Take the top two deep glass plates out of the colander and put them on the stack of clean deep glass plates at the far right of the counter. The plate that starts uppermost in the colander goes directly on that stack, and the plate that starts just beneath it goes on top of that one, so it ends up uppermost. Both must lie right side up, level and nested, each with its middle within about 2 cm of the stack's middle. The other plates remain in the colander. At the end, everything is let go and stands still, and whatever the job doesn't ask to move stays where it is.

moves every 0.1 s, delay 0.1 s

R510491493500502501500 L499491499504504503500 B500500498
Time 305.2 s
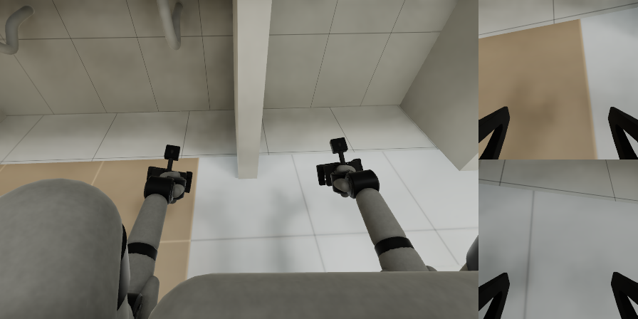C545 R582652392510564576598479504089e576602273 L443657386484567572598521501089e455602269

R519484485499505502500 L500482498508508506500
R526480481499507503500 L499478497509511509500
R526486478498507503500 L500481495508512509500
R523486478498506503500 L500479496509512508500
R524484478498506503500 L500479496509511508500
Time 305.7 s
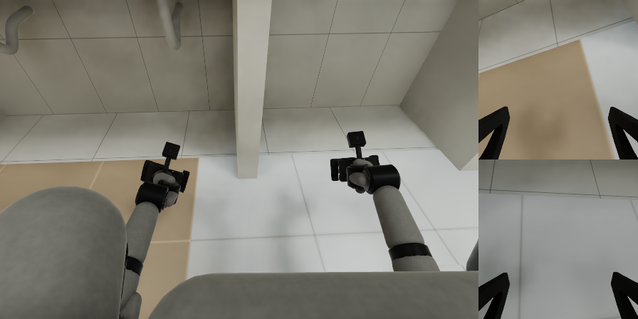C545 R591641387514564576599483496089e578603268 L442647385488555583594533491089e449602262

R524483479498506503500 L500479496508511508500
R523484480498506503500e498504489 L500479496508511509500
R522483480499506503500e497503491 L500477496509512509500
R521482480499505504500 L499477496509511508500
R519483481499505505500 L497478496508511509500
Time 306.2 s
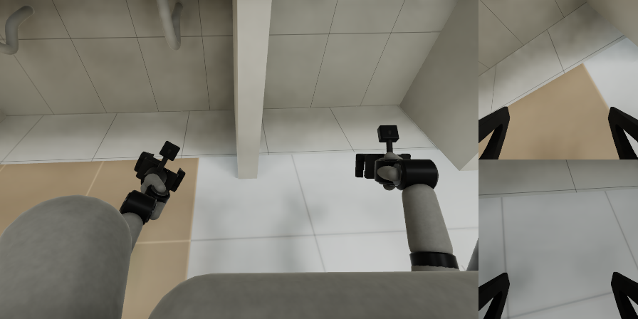C545 R605630378520565573598486485089e579604263 L442636384498540592585549480089e440599255

R519482482498505504500 L499477496508511509500
R519481482499505504500 L498476496508511509500
R518479483499504504500 L499475496508512508500
R519478484499505504500 L499476496507512508500
R517478485499504504500 L499475496507511509500e488491493
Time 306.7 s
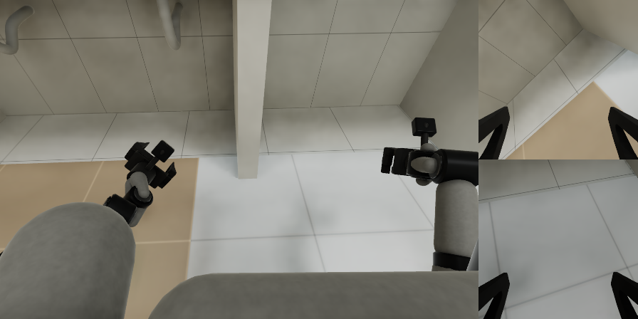C545 R616619369524567570597491476089e581604262 L441624382512527596571564473089e433594251

R517473487500504503500 L500474496508511509500e489491494
R517473487500504503500 L501475495508512508500
R516473488500504504500 L500475495507512508500
R516471488500504503500 L498474496506511509500
R514469490500503503500 L498474496506510509500
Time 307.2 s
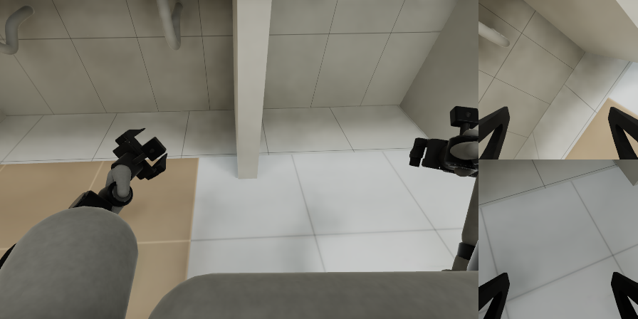C545 R626606362527569567594495467089e584601265 L440611381528517595555578470089e426588249

R514469490500503503500 L499474495506510509500
R515463490501503502500 L499468494506512510500
R521458486499505501500 L498462494507514511500
R522449487502502499500 L497456494507515511500
R512464493500502500500 L496470497504508506500
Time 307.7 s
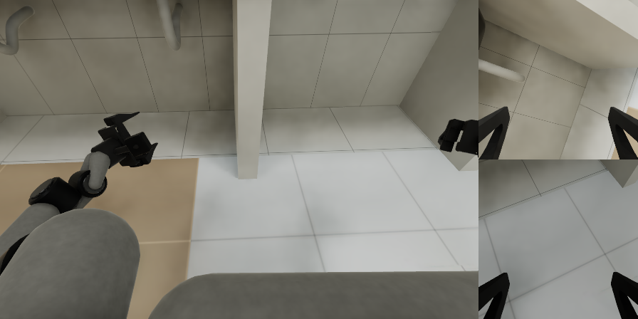C545 R633590358528568567593500463089e593594267 L440596377545512588534589470089e420580250

R501483498496502502500 L497481501502502503500
R503477496498501502500 L499472498503506504500
R504478494497503502500 L500476496502506503500
R505465495500501500500 L496460498504507506500
R500476497497502501500 L499470499503504504500
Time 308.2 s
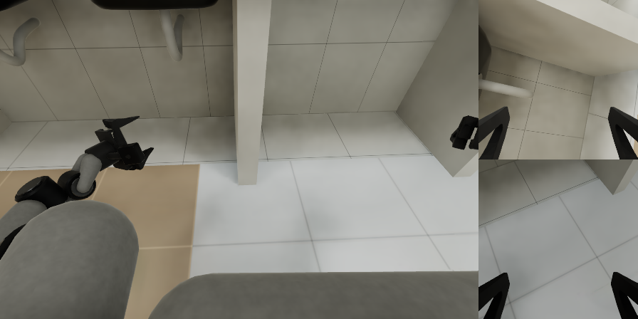C547 R636590350530568567591500459089e594595261 L439600372555513583522593471089e418579250

R501466498500499500500 L498463497503506506500
R501473496497502501500 L499474498502505503500
R501465498500499500500 L498465496502506505500
R499474497497502502500 L499473498501504503500
R501465498500499500500 L500463496502506505500
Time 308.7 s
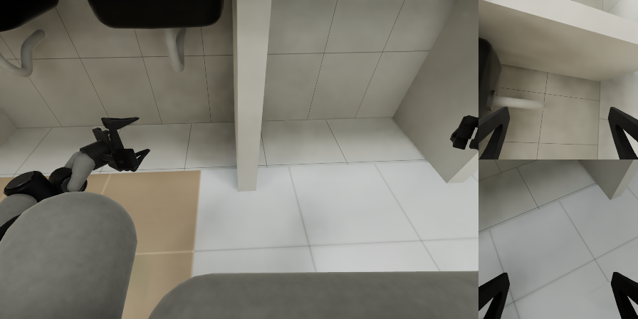C546 R637591348529568567592500460089e596596259 L439602368561515578510596473089e418578250

R501474497498501500500 L498473499502503503500
R500484497496502501500 L500482500
R501473497499501500500 L499474499501503502460
R498478497497501502500 L502476497500504502460
R501466497500499500500 L498463497501505505469
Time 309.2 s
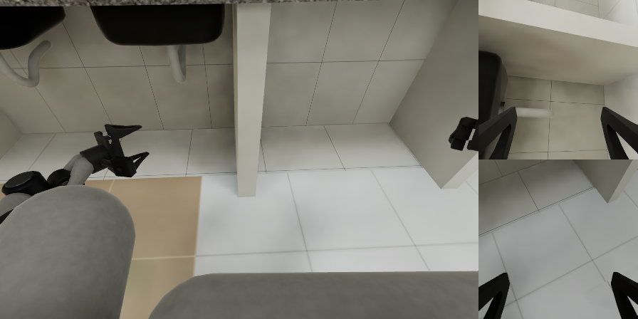C546 R635589352529568567592500461089e594594263 L437603368564518574503596474066e418576255

R500475497497501501500 L498471499501504503489
R501466498500499500500 L499465497501506505500
R500474497497502502500 L499474499501503503500
R500465498500499500500 L500464497501505504500
R499473498497501502500 L499473498501503502500
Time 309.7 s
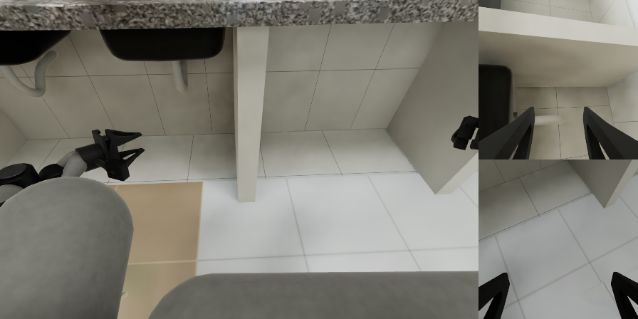C546 R632588351530568567592500460089e591593261 L433603368569523568493597475044e414573259

R501465498500499500500 L499465497500505505500
R502474497499501500500 L499474498500503503500
R500485497496503502500 L501484499
R501474498499501501500 L499475498500503503500
R498477498497501502500 L502477497499503502500
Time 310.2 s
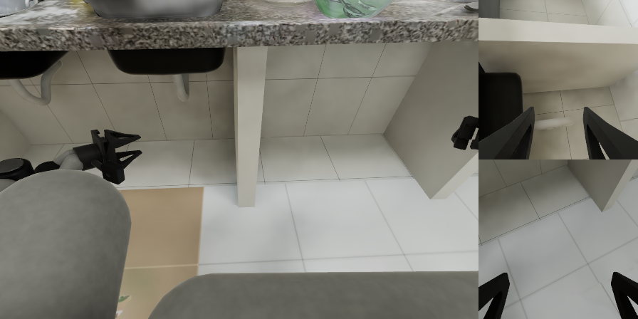C546 R632589355529568567592500461089e591593265 L432606369571527565485596476044e414572264

R502465497500500500500 L499463497500505505500
R501473497497502501500 L499471499501503503500
R501464498500500500500 L498463498500504505500
R501473497496502501500 L500473499500503503500
R501465498499500500500 L499465496499505505500
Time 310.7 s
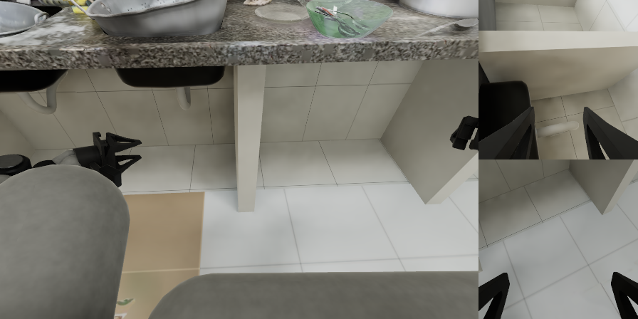C546 R632591355529568567592500460089e590596265 L431610368573534559476594476044e413574267

R500473497496502501500 L500472498500503503500
R501464498500500500500 L499464496499504505500
R501473497498501500500 L501473498499503503500
R499483497496502502500 L500483499
R501472498498501500500 L501473498499503503500
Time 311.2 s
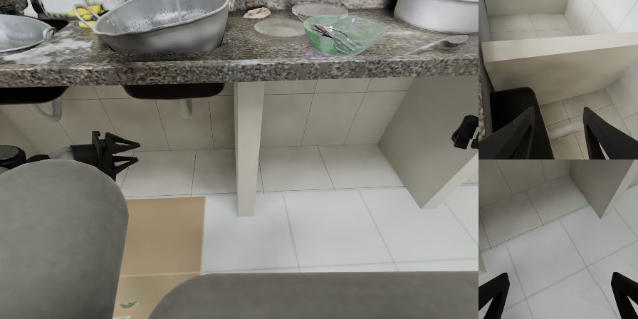C545 R634589350530568567592500460089e593593261 L433609364574541554467591476044e415569266

R500476498497502501500 L502475498499502502500
R501466498500500500500 L499461497499504506500
R500474497497502501500 L501470499500503504500
R501465498500499500500 L499461497499504506500
R500473497497502501500 L502471498499503503500
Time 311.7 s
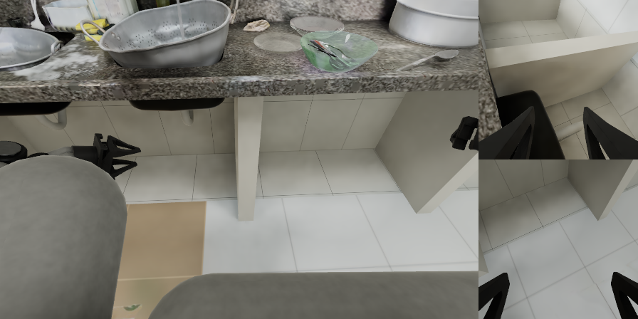C546 R634587351529568567592500460089e593591261 L432609360573548550459588475044e416566265

R501464498500499500500 L499463495497504506500
R501472497497502502500 L502472498498503503500
R501463498500499500500 L499462496497504507500
R501473497498501500500 L501470498499502504500e497458502
R500484497496503501500 L500481499e502466503
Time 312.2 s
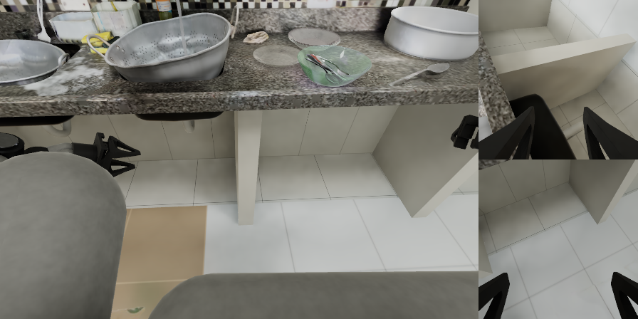C546 R633589350529568568592500461089e592594260 L431612358571556543450583474044e414567267

R502474497498502500500 L499471498498503505500
R498476498497501502500 L503475497497503503500
R502464498500500500500 L498457498497503507500
R500473497497502501500 L499467500499501505500
R501465497500500500500 L499459497497503508500
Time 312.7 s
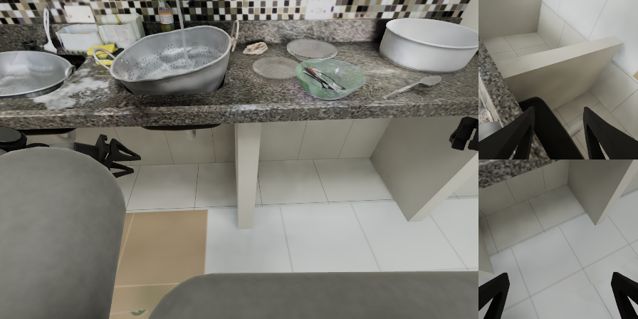C545 R631591355529568567592500461089e590596265 L428616360567564538442577472044e411564270

R500473497497502502500 L501470498498502505500e497454503
R502470496499498501500 L501467497497503506500e496447503
R505467494500495500500 L497460498497502507500
R508468492505488500500 L497459499497502507500
R511477490507484499500 L496465501498501507500
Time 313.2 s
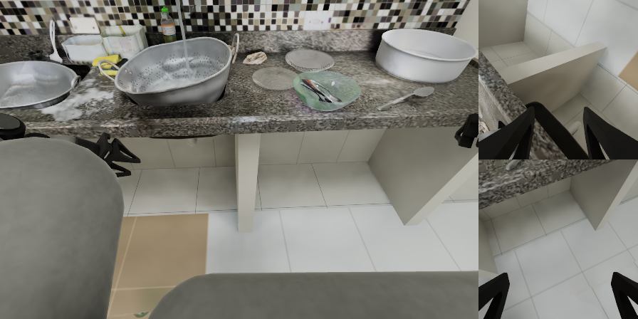C546 R635587350526566571594501465089e597594257 L431614353561573529433568469044e412556267

R512489488507483498500 L499477498497501506500
R510493489507483498500 L501482498497501505500
R510493489507483499500 L500480499498501504500
R511493489507483498500 L500477500499501504500
R511493490506485498500 L499480499498501505500
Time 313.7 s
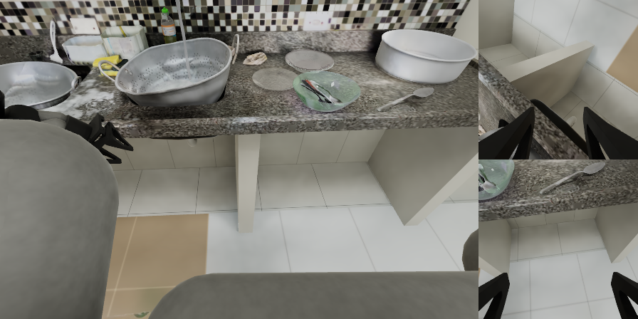C546 R640579345504552585600502495089e609584237 L430604352554580525427560467044e410545267

R509494491505486499500 L501483499498501504500
R505498494502492500500 L502488500
R504500496 L500494500
hold
L502499499
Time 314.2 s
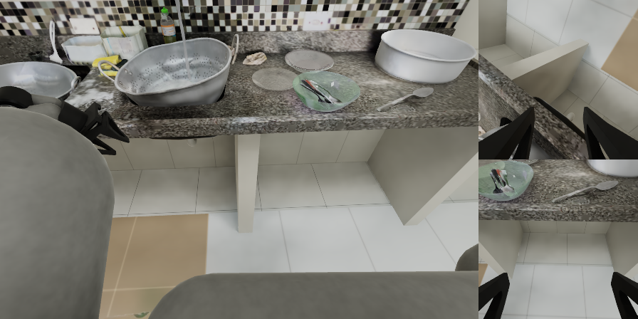C546 R644576343492547588600500509089e611581230 L430599353551583523424556467044e410539267

R500502499
R500502499
hold
hold
hold
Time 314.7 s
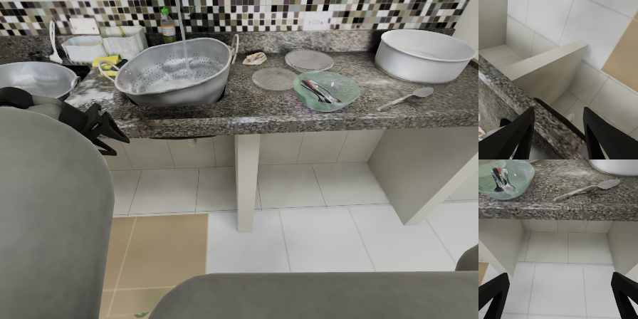C546 R643577343491547588600500510089e611581230 L430599352551583523424556467044e410539268

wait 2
B505500500
B510501501
B515501501
B518502501
B519502501
B519503501
B519503501
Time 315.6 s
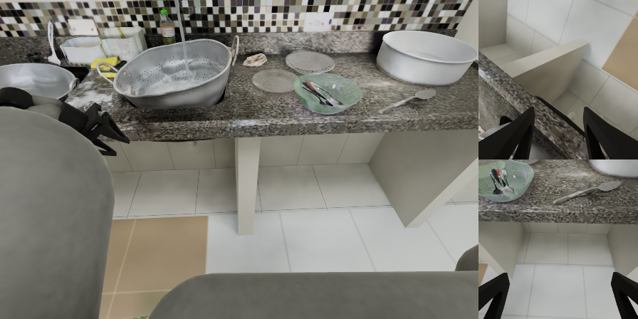C546 R645574345491547588600500510089e612578232 L431596355551583523424556467044e412536270

B519503501
B519502502
B519502502
B519502502
B520503501
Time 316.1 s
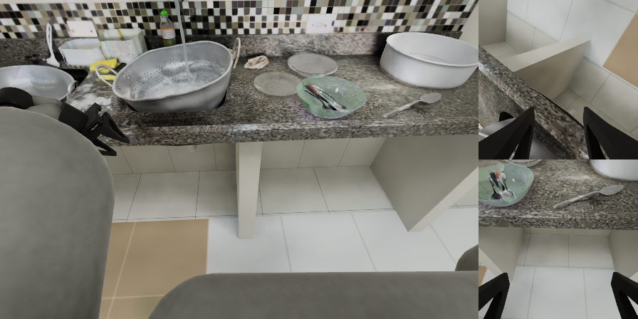C546 R647576342491547588599500510089e615580229 L433598350551583523424556466044e414538265

B520503501
B520503501
B519503502
B519502502
B519502502
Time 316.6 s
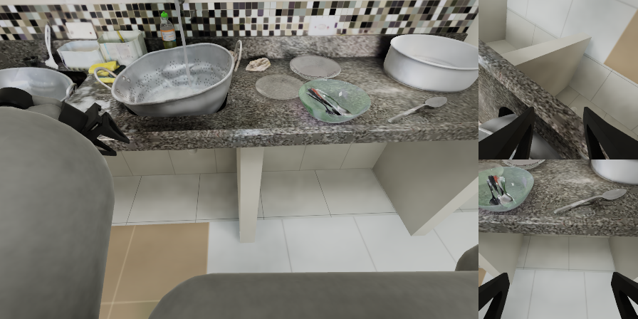C546 R645576344492547588600500509089e612580231 L431598355551583523424556467044e411538270

B519502501
B519503501
B519503502
B519503502
B520503502
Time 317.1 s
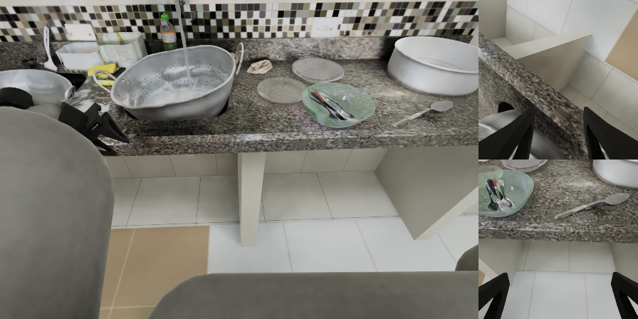C546 R641581342491547588599500510089e608585229 L427603351551583523424556467044e408543266

B520502501
B520502501
B519502501
B519503502
B519503502
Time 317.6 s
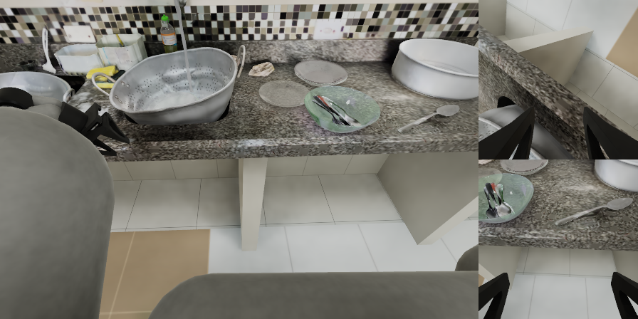C546 R644574345491547588600500510089e611578232 L430596354551583523424556467044e410536269

B519503502
B519503501
B519503501
B519502501
B519502502
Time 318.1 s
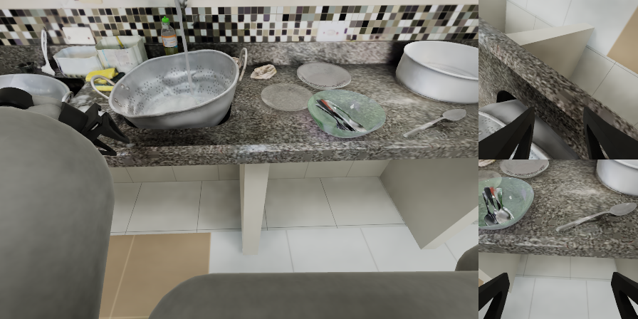C546 R641578343492547588600500509089e608582230 L428600353551583523424556467044e408540268

B520502502
B520503502
B520503502
B519503501
B519503501
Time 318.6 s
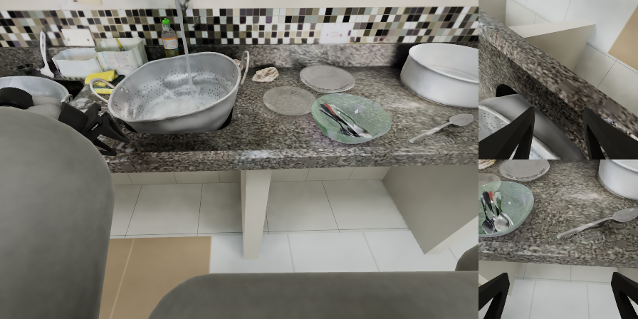C546 R646575340492547588600500509089e613579227 L432597350551583523424556467044e412538265

B519502501
B519502502
B519502502
B519503502
B519503501
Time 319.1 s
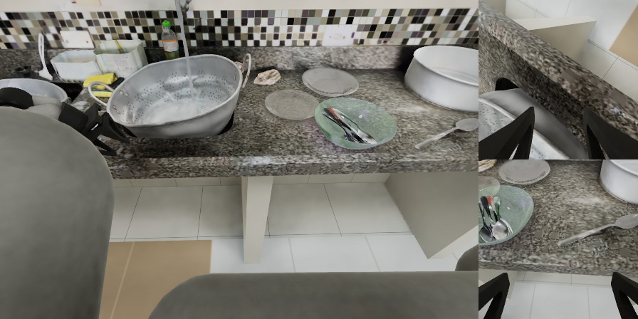C546 R641575344492547588600500509089e608579231 L428597354551583523424556467044e408537269

B520503501
B520503501
B520502502
B519502502
B519502502
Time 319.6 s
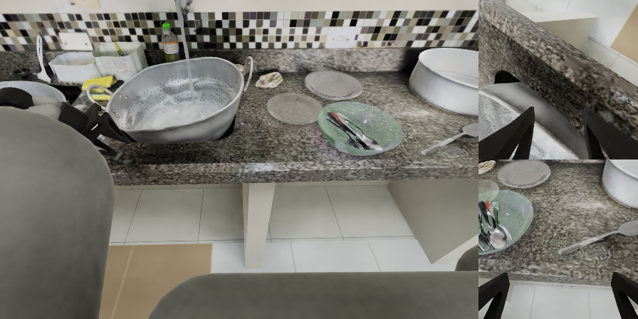C546 R644574340492547588600500509089e610578227 L431596351551583522424556468044e410536267

B519503501
B519503501
B519503502
B519503502
B519502502
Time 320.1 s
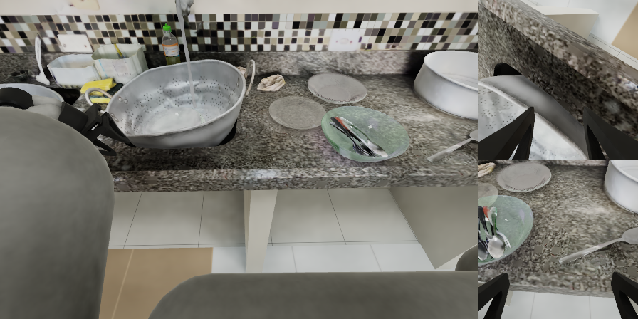C545 R643575344492547588600500509089e609579231 L430597356551583522424556468044e409537271

B520502501
B520502501
B520503501
B520503501
B519503502
